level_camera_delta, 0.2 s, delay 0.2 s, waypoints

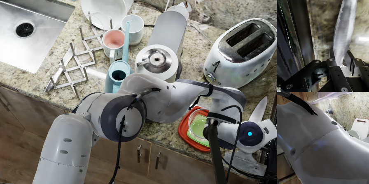R 411 1227 399, 29 93 22, -89 18 42, 25. Camera 1256, 0 89 45, 100 0 0

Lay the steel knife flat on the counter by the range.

R517503498499500495512
